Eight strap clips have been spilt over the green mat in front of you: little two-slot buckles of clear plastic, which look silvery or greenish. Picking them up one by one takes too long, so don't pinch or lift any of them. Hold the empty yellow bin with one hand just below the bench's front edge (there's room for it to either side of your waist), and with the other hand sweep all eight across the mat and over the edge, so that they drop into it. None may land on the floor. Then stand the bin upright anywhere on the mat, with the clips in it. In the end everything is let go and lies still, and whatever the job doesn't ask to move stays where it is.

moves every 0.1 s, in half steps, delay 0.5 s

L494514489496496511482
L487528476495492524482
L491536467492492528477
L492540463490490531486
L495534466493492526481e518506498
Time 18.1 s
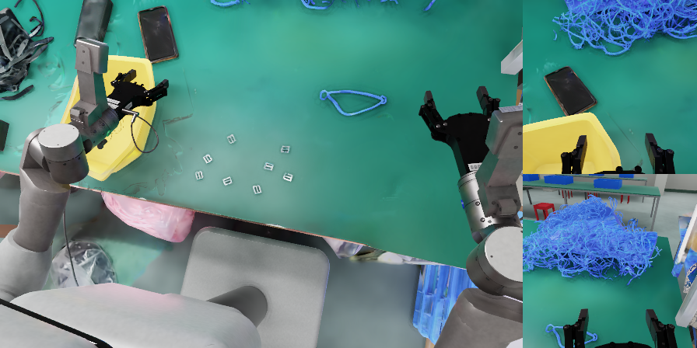C576 R554647313496528596600498504070e535665181 L417682345529558576593500464071e360670230

L500530471495494522487e494498511
L497518486497498513463
L502506498499500504469
L498500500500500500482
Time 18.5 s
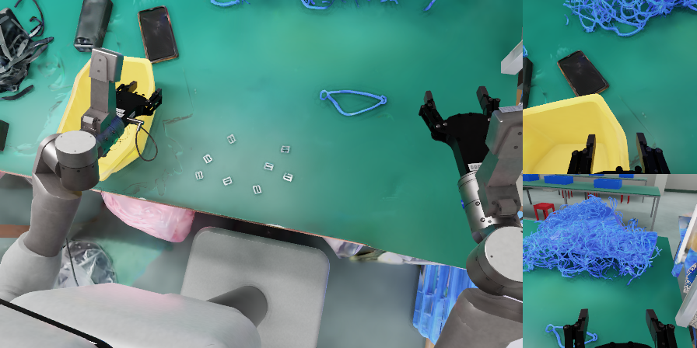C576 R554647313496528596600498504070e535665181 L412688340510566575594518472043e362671229

L498500500500500502488
L498500502500500502488
L498498502500500500488
hold
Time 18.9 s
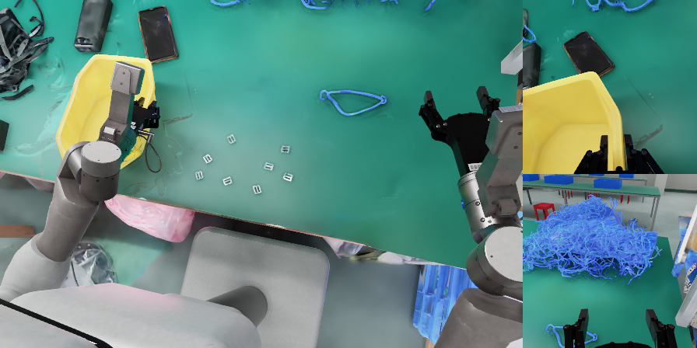C576 R554647313496528596600498504070e535665181 L412692336502568573593525473013e363672230

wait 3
L498500498500502500490
L497500497500506500490
L494500489500516500490
L492500483500526502490e393440517
L487500476500536502490e358400523
L482500473501542504490
L473500469501548504490
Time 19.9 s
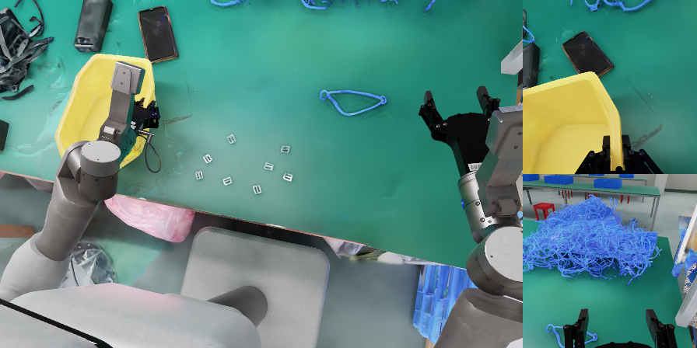C576 R554647313496528596600498504070e535665181 L412692336504568573592525471013e358669231

L466500468501550504490
L459500470501548506490
L455504471501548506490
L453506473499548504490
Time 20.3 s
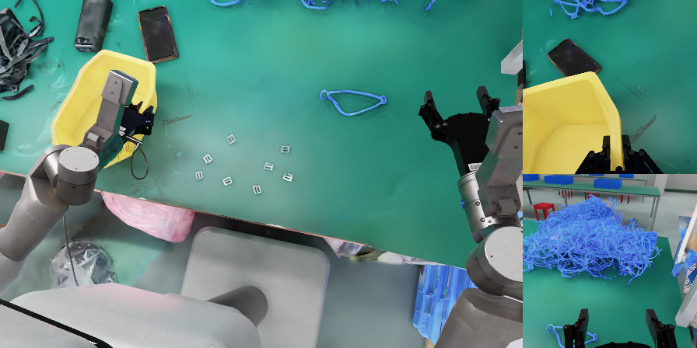C576 R554647313496528596600498504070e535665181 L411692332522568570583524450013e338652233

L453510472499548504490
L452508478498536502490
L459504489498526500490
L472504496500516500490
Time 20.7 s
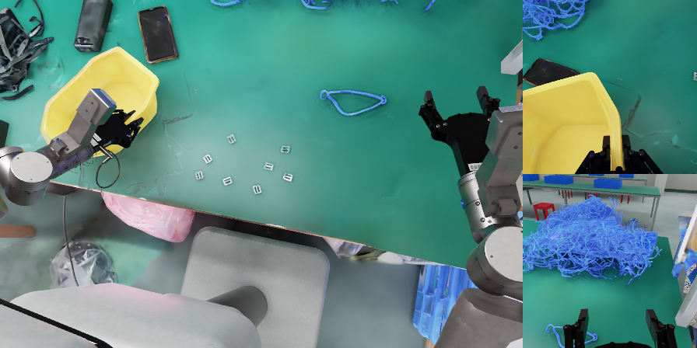C576 R554647313496528596600498504070e535665181 L405691326545567559561525425013e320625233

L481504498500508500490
L489502498500504500531
L494502499500502500531
L498502498500500500525
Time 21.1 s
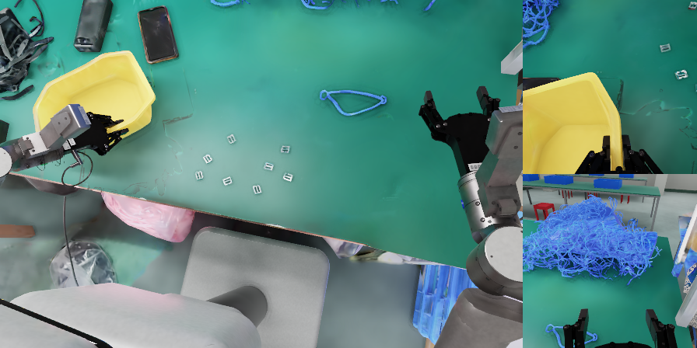C576 R554647313496528596600498504070e535665181 L398692322559568543536526410013e318616229

L499504496498500500507
L499504496
L501504496
L499504496
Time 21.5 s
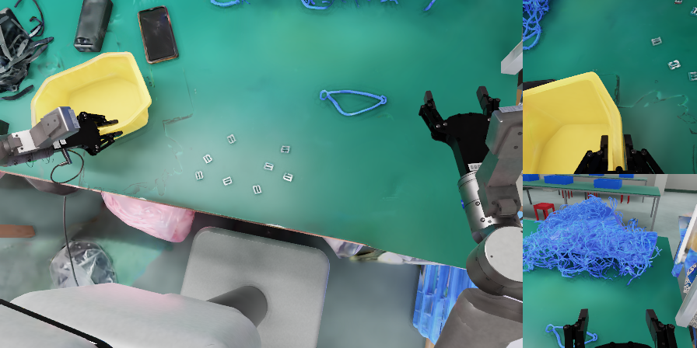C576 R554647313496528596600498504070e535665181 L396692322561568541532527409037e318616228

L499502496
hold
hold
hold
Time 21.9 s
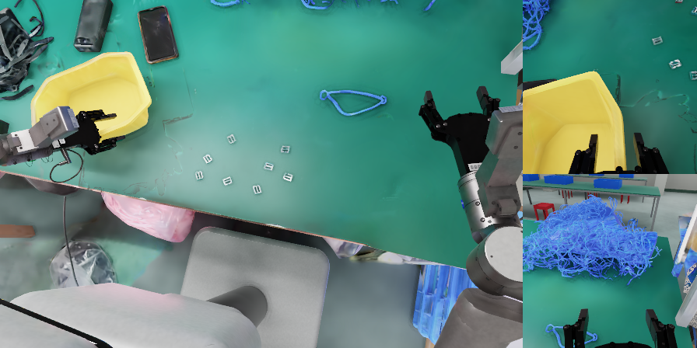C576 R554647313496528596600498504070e535665181 L396692322561568541532526409043e318616228

hold
R479516505492498500500 L493472506495490495527
R457534509485496497500 L484444512490482490527
R429548514479494496500 L463430518486472485518
R413556513472494496500 L443432521484464481500
R401556507472492496500 L426456518479456478500
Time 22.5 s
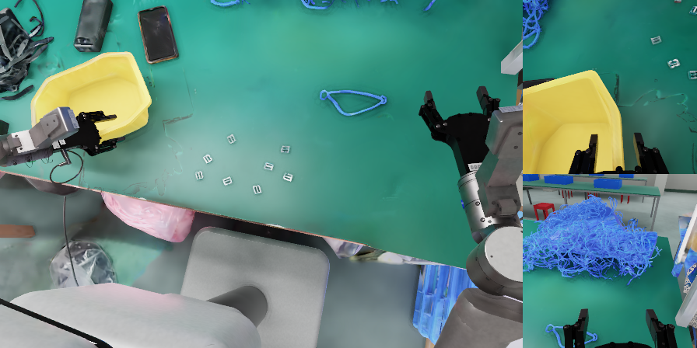C576 R554647313496528596600498504070e535665181 L396692322561568541532526409043e318617226

R398552502472490496500 L418476516476452475500
R396552494471490496500 L410492512472448473500
R395546490472492496500 L410494512472448475500
R394542484472492496500 L410494512474448475500
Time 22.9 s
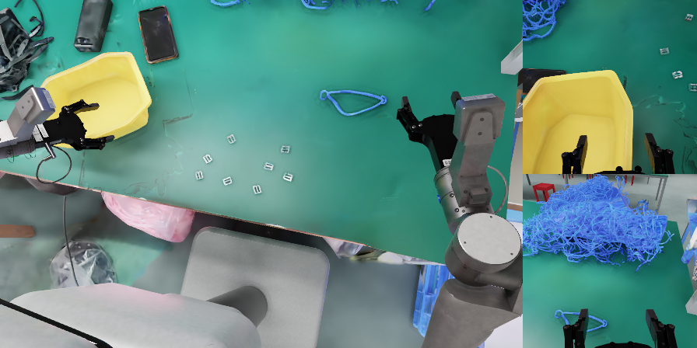C576 R543658315495543590600498506070e536665184 L388682323560568543550510414070e320621219

R395552470467490491500e591446562 L410494512474448475500
R388558457463490490500e573452580 L410496512472448473500
R382558448459488489500e540470596 L410494512474450475500
R380554438459488489500e504492603 L410494512474450475500
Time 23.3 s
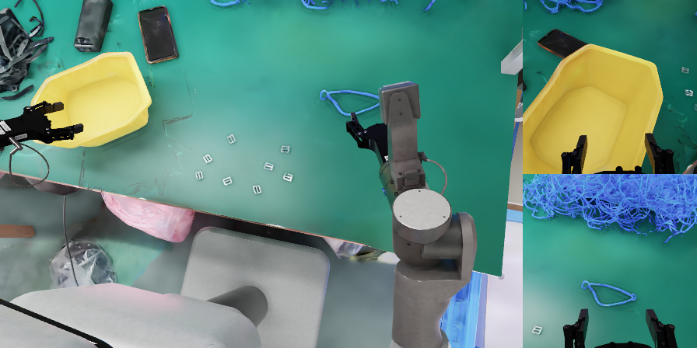C576 R523669314492560579599498512070e538665192 L372679325555567550577483438070e323627212

R377550435459488489500e565412647 L413494513474450475500e508526517
R372544430459488491500e591334691 L429492514481458478500e493494514
R402544425459490482500e575284711 L438496508482468485500
R430542425461494480500e529296694 L466502501490484494500
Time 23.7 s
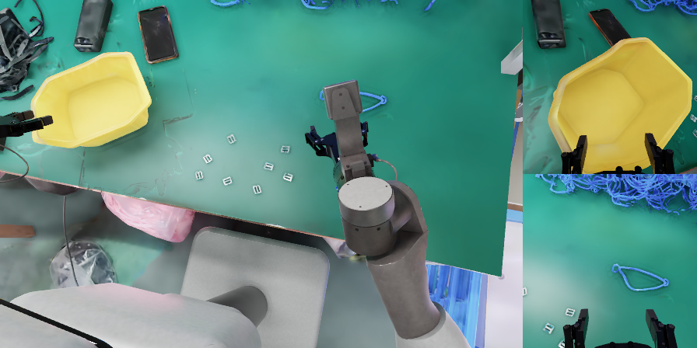C576 R505677309490574567599499516070e549658204 L354679326548569554587458476070e326633210

R443540427462498478500e489320674 L486500503
R463528445472498477500e468362634 Le482458494
R477512470486496483500e462412586 Le478446493
R489500496496498493500 L497506495
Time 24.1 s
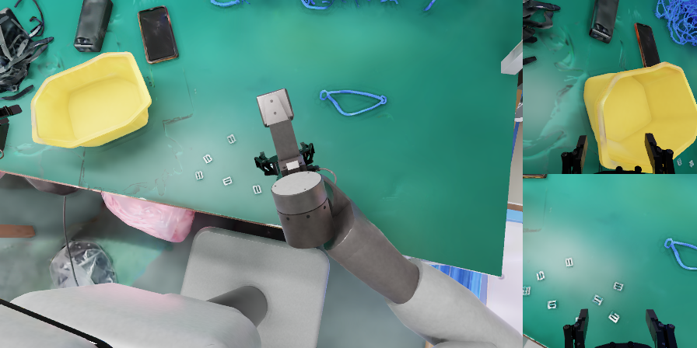C576 R480683299483586549597505525070e555645227 L340679327543571556581443510070e327636211

R495498503 L499504496
L501496504
L503498503
L503498503
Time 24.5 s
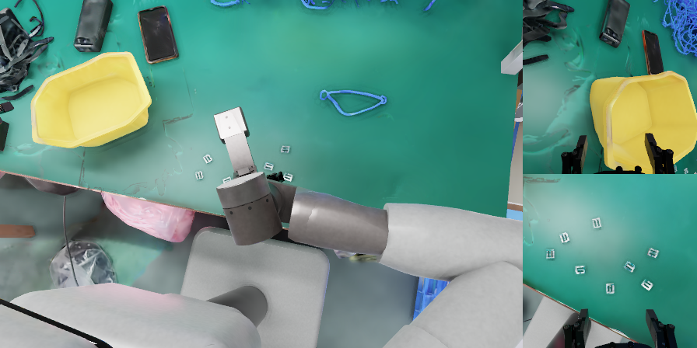C576 R470689287491595530597501526070e555623249 L338678328542570557581442511070e326634211

hold
hold
hold
hold
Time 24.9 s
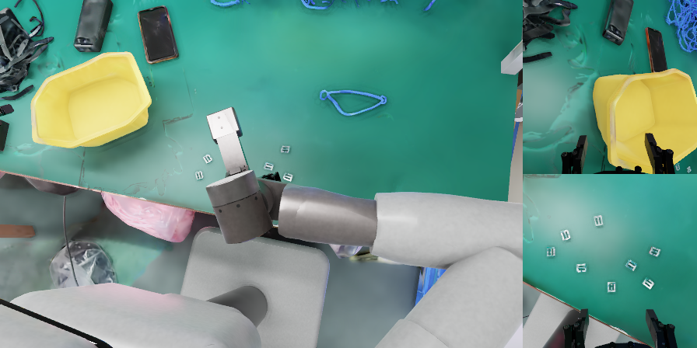C576 R470689287492595530597500526070e553620253 L338679327542571557581443512070e325631211

hold
R489524498496506499460 L515522501500500500481
R477548499494512499460 L528546504500500500481
R468566495491514498460 L543568501498502500477e493484504
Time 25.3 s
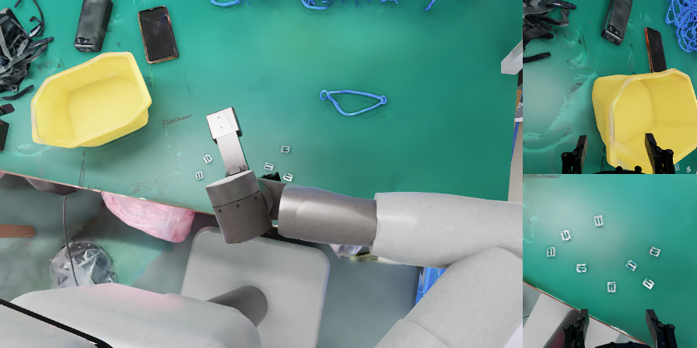C576 R470689287492595530597500526070e552620253 L338679327542571557581443512070e324630211

R468570493491516498473e450510536 L548574502498502498487e490482510
R468568493491516498485e449506536 L544568494496502499482
R471564498491516498495 L532554497496500501488
R471558498492514500500 L520530500498500500463
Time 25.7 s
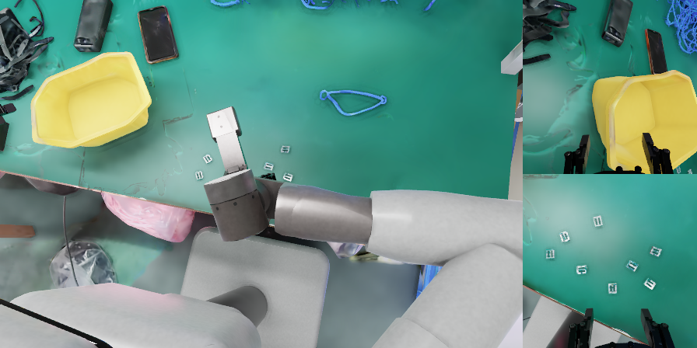C576 R468693288493596529598500521039e549621255 L341682328541571557581443512054e324630211

R474552493494512499500 L512514499500502500469
R485530495496506499500e476504511 L504504501500502500482
R493512495e488488511 L504498501500500500487
L504484501500500500487
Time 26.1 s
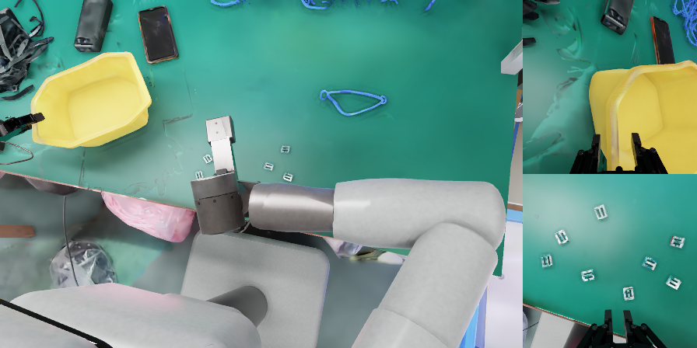C576 R461706288498597524600500509013e540625261 L348694329541571557581443512032e323629213

L504472501502500498487
L505458503
L503450505
Re499486506 L503466505e496486499
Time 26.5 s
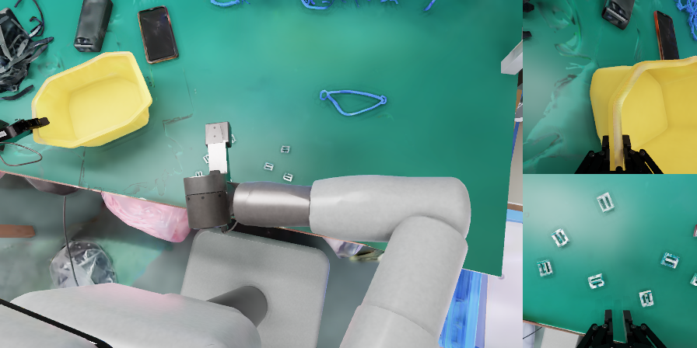C576 R458713287499598520600500504013e535628263 L349696329541572556582443512014e323629213

Re499486506 L503482505e494488501
R503498503 L503492503
L505490505
L506490507
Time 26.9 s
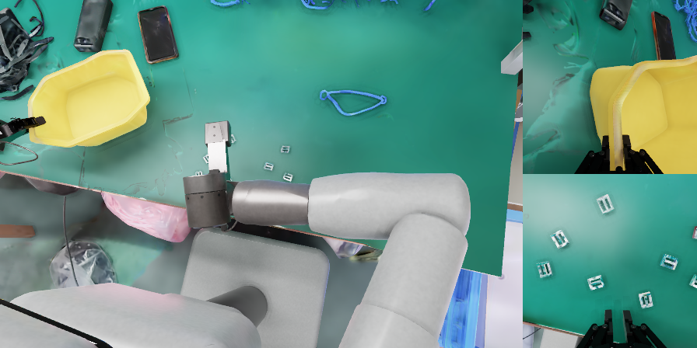C576 R458713287499598520600500504013e534627264 L349691328542572556581443513014e323628212

L505490505
L503492505
L503494503
hold
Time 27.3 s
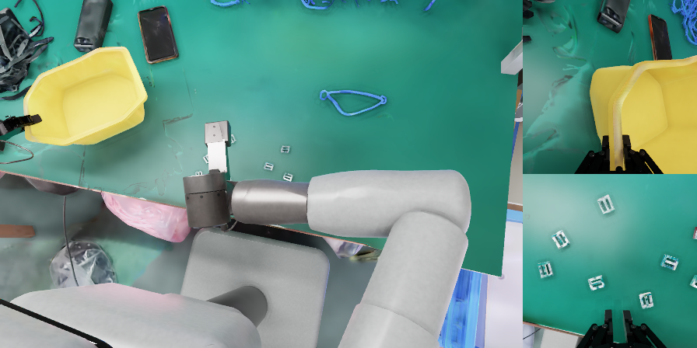C576 R458713287499598521600500504013e534626264 L349690328541572556581443513014e323627212

hold
hold
hold
hold
L502500473500508502490
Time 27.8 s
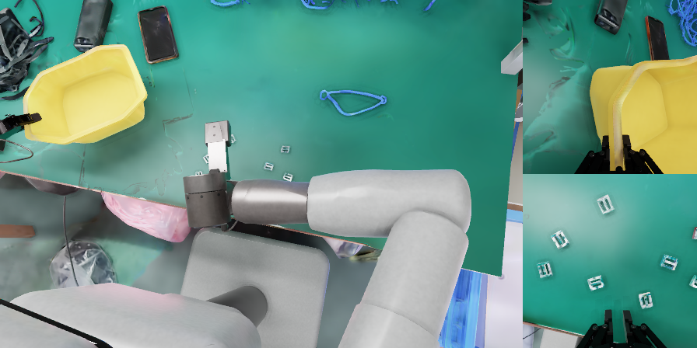C576 R458713287499598520600500504013e534626264 L350689329542571557581443512014e323627210

L506500445498514502490
L512502407496520501490
L512502389498526500490
L514502376498528500490e520448422
L512502370497528503490e522440423
L511504366497528503490
Re497488505 L512504368496528501490
Re497488507 L514504368496528501490e539456436
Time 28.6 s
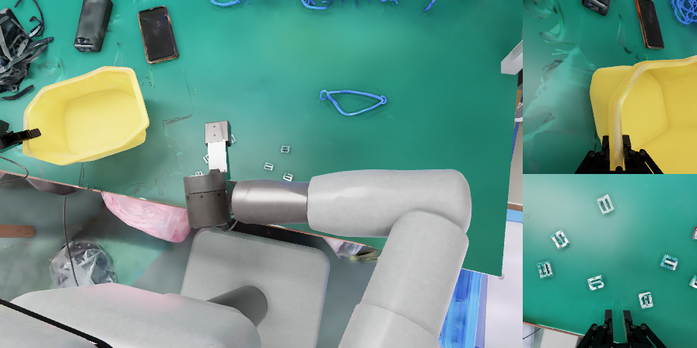C576 R458713287499598520600500504013e534626264 L352688313549571550583444499014e326624201

L514508368495528503490e547466436
L519524389496522501490
L524540403496520501490
L531574426496512499490e529524473
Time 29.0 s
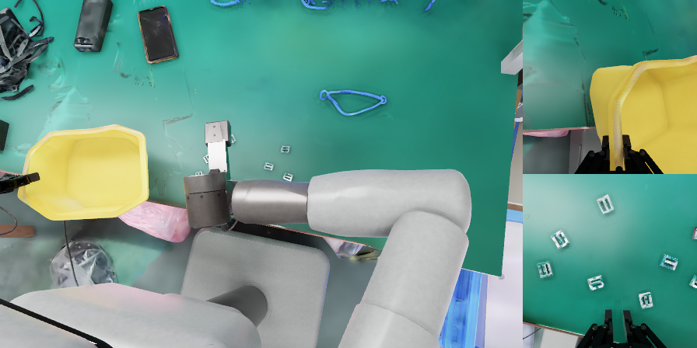C576 R458713287499598520600500503013e534625264 L355687289558571539581445480014e331615187

L536594449495502497490e530562479
L542608485
L542616497
R516502519498510500500 L543622499
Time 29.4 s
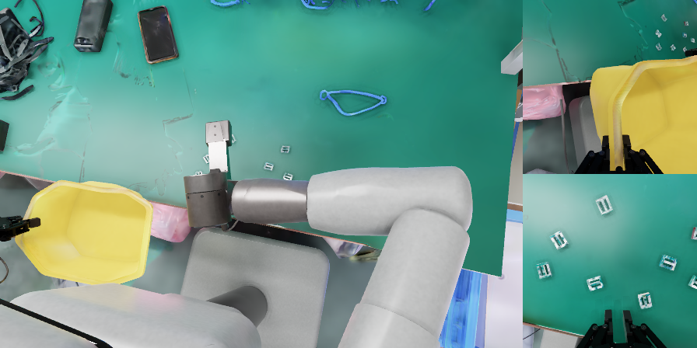C576 R458713287499598521600500504013e534624265 L358691267562573528578447466014e338611178

R531504536496518501500 L543622501e510584526
R547504555494526501500 L546618504e515586530
R550504559494528501500 L550612512
R553504564494528499500 L564586523
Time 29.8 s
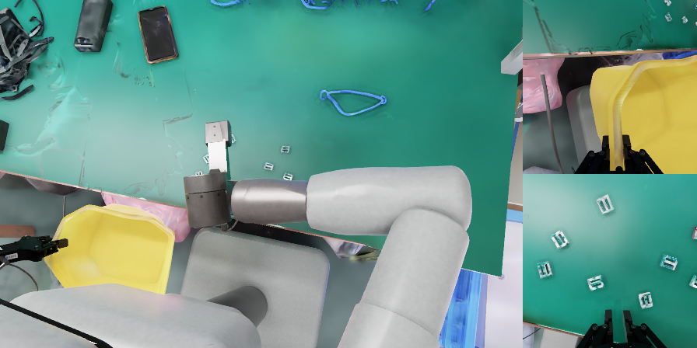C576 R458713287499598520600500504013e534624265 L364712262562574527577447466014e342620177

R550506561494528499500e513522485 L575564535
R549506557494528501500e512534479 L597532550
R548510551492528502500 L609514556
R537516537494520501500 L627498537
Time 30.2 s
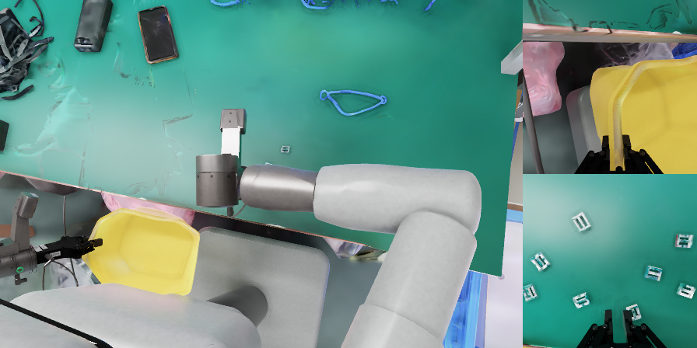C576 R465714295501599516599501489013e537625263 L372735264563573526577447466014e343635182

R526522523496512501500 L634496515
R512520508 L638498486
R504514501e498524490 L636496474
R500510498e497526488 L624496468
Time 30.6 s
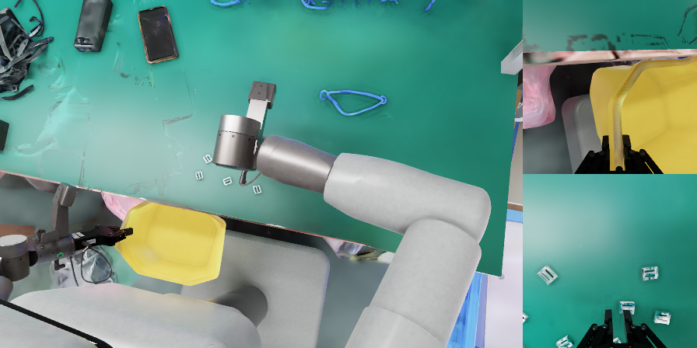C576 R474714307503599512596500471013e538628261 L387744273562574526578446467014e348647187

R499510496 L610496472
R502510498 L583498478
R502510500 L566496481
R502506498 L536498488
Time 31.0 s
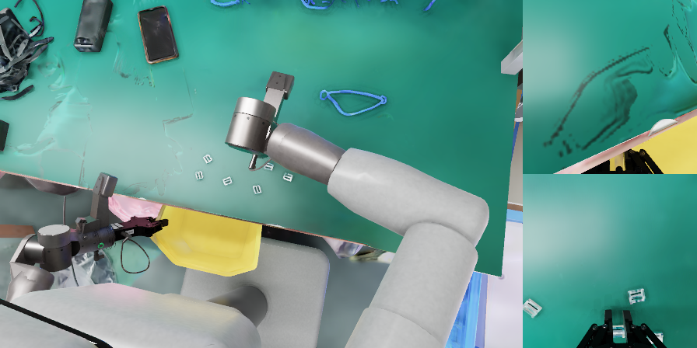C576 R478717310504599511594500466013e538631260 L411744274562574527578447467014e357654187

R502504498 L521496491e497500503
L509498494e491500504
L509498494
L509498494
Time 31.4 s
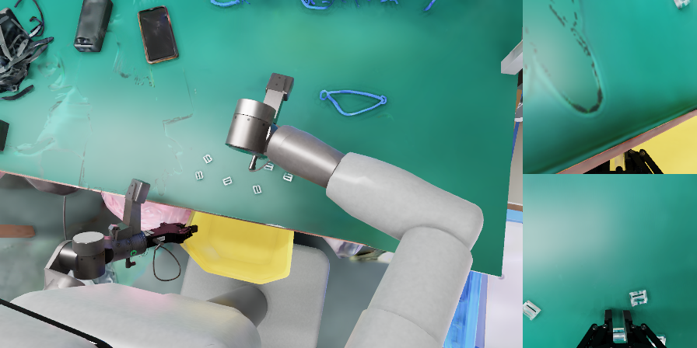C576 R477719310503599510594500465013e538633259 L427744271562574526577446466014e364656185

L509498494
L507500494
L505500495
hold
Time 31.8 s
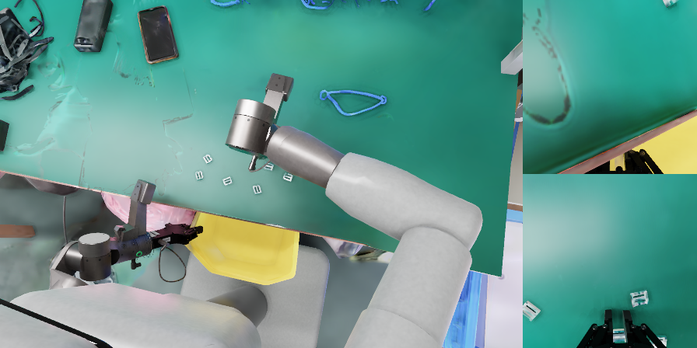C576 R477719310503599510594500466013e538633259 L428744271563573526577446467014e365656185

hold
hold
R494500483
R487498468502498498500
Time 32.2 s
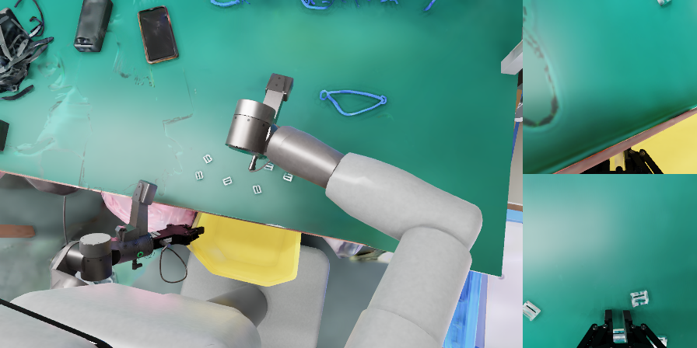C576 R477719310503599510594500466012e538633259 L430743270563573526577445466014e365656185

R479498451502496500500
R475498444504496499500
R475498442502496500500
R473498441500494500500
R475498444500494500500
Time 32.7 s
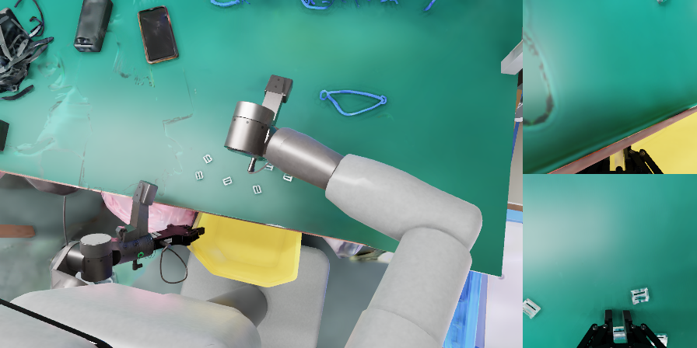C576 R476719307504599511594500466012e538634258 L430743270563573526577445466014e365656185

R475500442500492500500
R475500442500492500500
R475498442500490500500
R474498440498490500500
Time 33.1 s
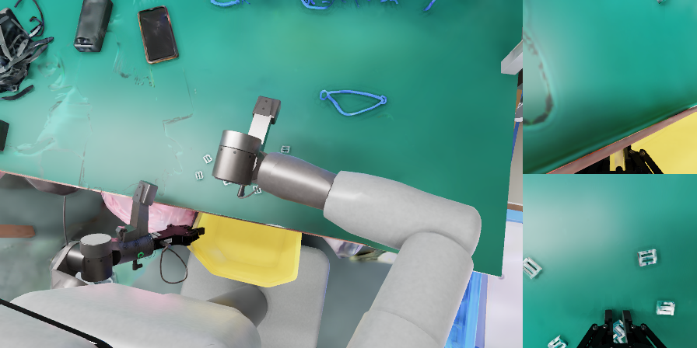C576 R471719296504599512595500469012e539636257 L430743270563573526577445466014e365656185

R474498440498490500500
R474498440500490500500
R474498440502490500500
R485480469508488498500
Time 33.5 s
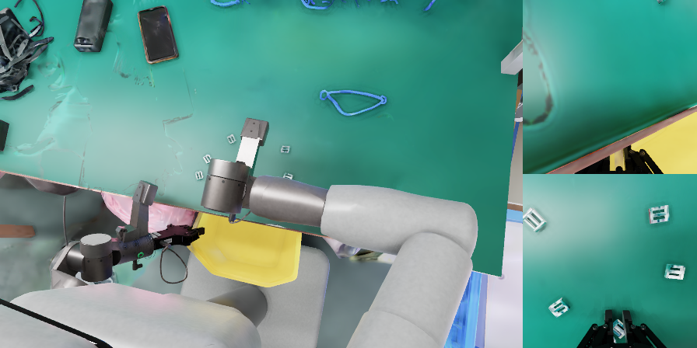C576 R466719285503599513597500474012e538636257 L430743270563573526577445466014e365656185

R495462497512484497500
R505444532518484498500
R508440545518484498500
R506462536512490497500
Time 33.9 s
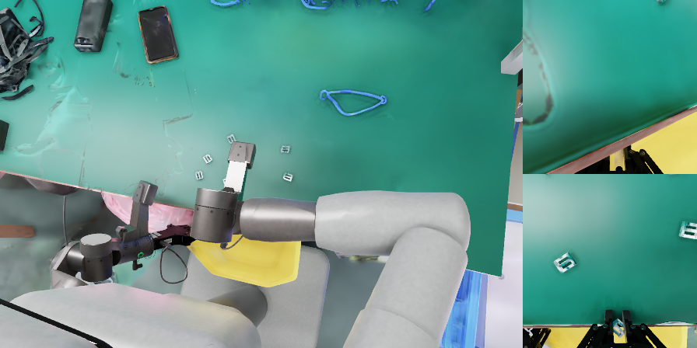C576 R461719273502599513598500479012e536633260 L430743270563573526577445466014e365656185

R504484518
R501496504
R500496502
hold
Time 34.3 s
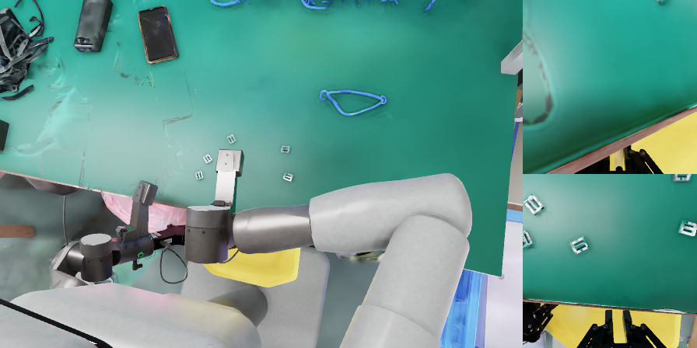C576 R461710275502597522600500491012e535627263 L430743270563573526577445466014e365656185

hold
hold
hold
hold
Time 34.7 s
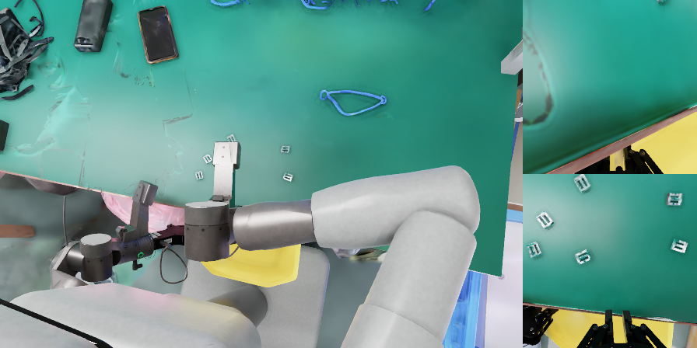C576 R461709277502597524600499492012e536624264 L430743270563573526577445466014e365656185

R476506522494490501500
R453512545490480500500
R430516573492476500500
R420518581492476500500
R414520584491476498500
R414520584491476498500e406534512
R424518572492478500500e415542502
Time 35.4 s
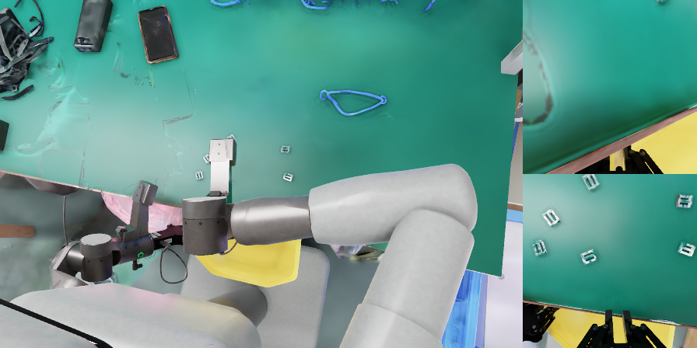C576 R457710281501598520600499500012e531623266 L430743270563573526577445466014e365656185

R434520555488480501500
R460522533492484500500
R480526519496490499500e464534487
R503520485495496497500e496542482
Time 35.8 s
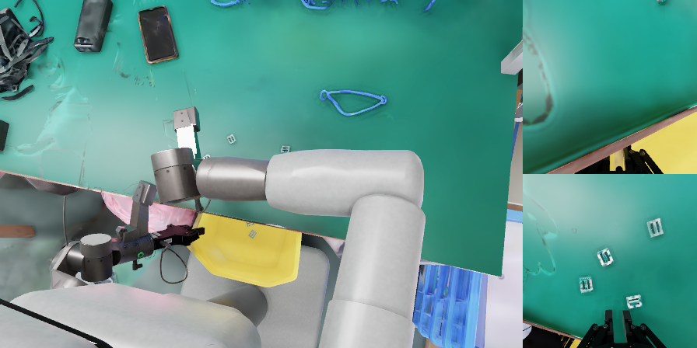C576 R441714298499599514598498520012e516624270 L430743270563573526577445466014e365656185

R509512457492502500500
R518504443
R525502439
R526504433
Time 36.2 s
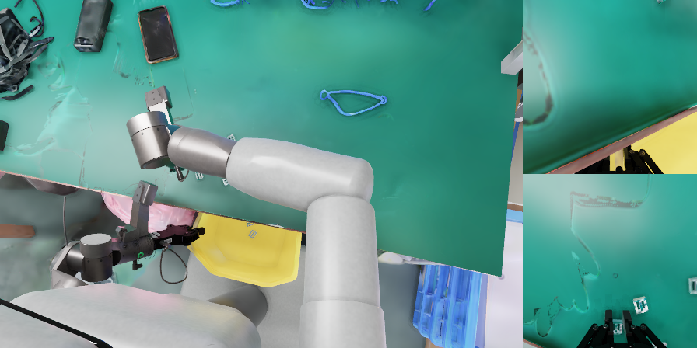C576 R432718306498600509595499532012e505629270 L430743270563573526577445466014e365656185

R528504432
R530504432
R528504432
R528504432
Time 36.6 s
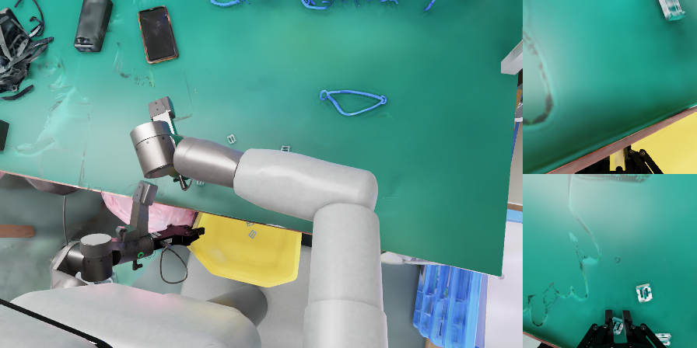C576 R435718296498600506595500531012e509634268 L430743270563573526577445466014e365656185

R528502432
R522484462509498502500e533480501
R515466493520498506500e532464507
R519448529526500507500
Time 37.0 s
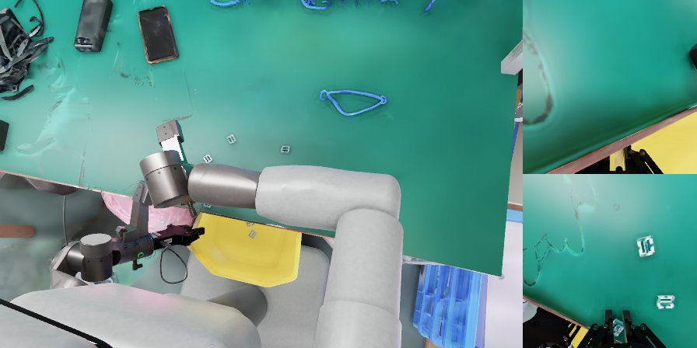C576 R440718283498600506595500531012e518636266 L430743270563573526577445466014e365656185

R521444540524500507500
R515466530515500505500
R506488511e508478507
Re499484506
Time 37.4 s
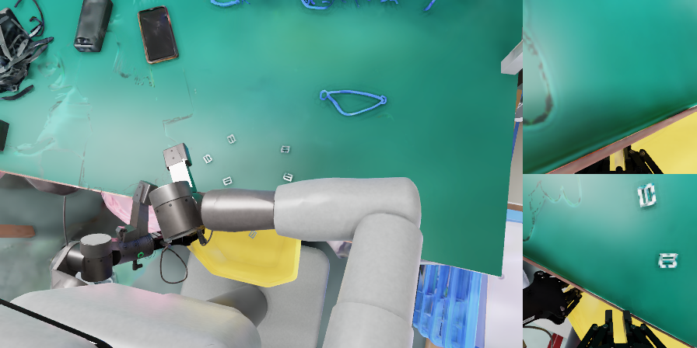C576 R444715276496599512595500531012e524635265 L430743270563573526577445466014e365656185

R503500503
hold
hold
R491506525498498498500
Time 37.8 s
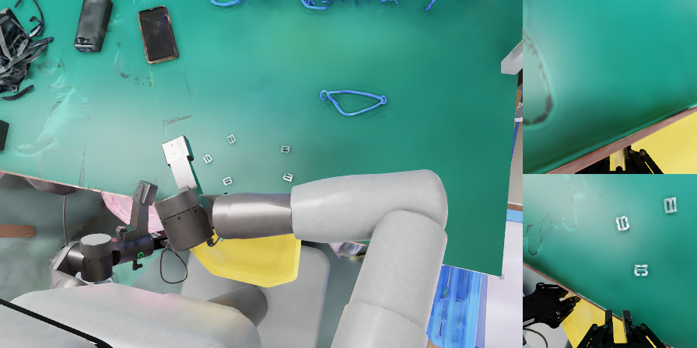C576 R446708280492597522595501531012e529630265 L430743270563573526577445466014e365656185

R484512549493496497500
R475516583493498497500
R471518603493498497500
R469520609493498495500
R469520611495498495500
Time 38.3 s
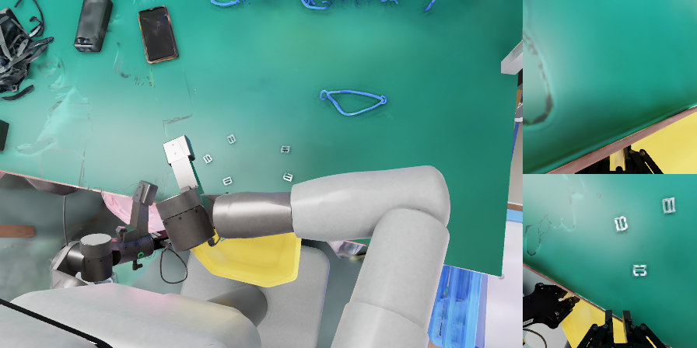C576 R446709281492597522595500533012e527628266 L430743270563573526577445466014e365656185

R474516594495500497500
R480512576493500497500e438524497
R488516546e455536490
R489528517494502501500
